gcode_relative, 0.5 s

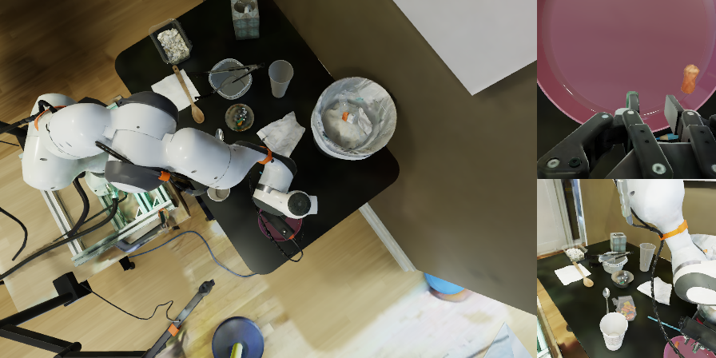R 473 -470 31, -1 2 -100, -23 97 2, 31. Camera 383 -440 1104, 8 10 -99, 86 -52 2

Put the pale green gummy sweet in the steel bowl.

G91 G1 X0.6 Y-0.8 Z-2.9 A0.0 B0.0 C0.0 S30.9
